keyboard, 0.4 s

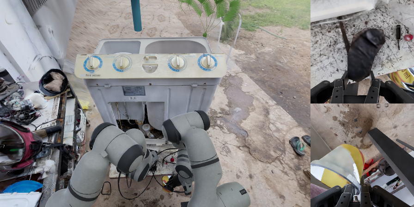R 49 1260 324, -61 79 -6, -27 -29 -92, 13. L -83 1199 418, 3 100 9, 97 0 -22, 50. Camera 1236, -2 74 67, 100 2 0

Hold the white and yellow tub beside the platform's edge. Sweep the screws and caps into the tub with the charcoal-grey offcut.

R> d47 w2 x12 L> d22 f1 w1 q11 x39
